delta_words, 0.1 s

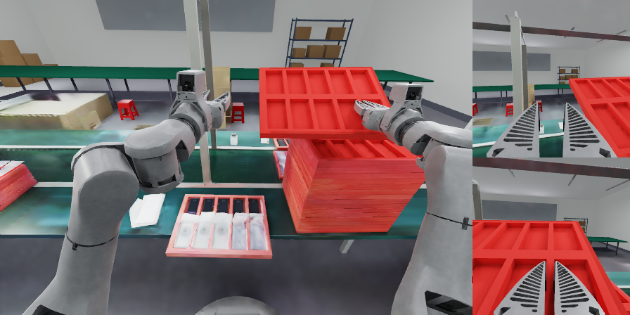R 431 208 647, 6 6 100, 100 -3 -6, 15. L -52 160 562, 19 0 98, 98 0 -19, 47. Base. Camera 806, 1 56 83, 100 -1 0

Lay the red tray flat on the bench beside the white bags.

R left 25 up 14 near 7 tipaway 3 cw 1 close 15 L right 0 open 1 B500500500
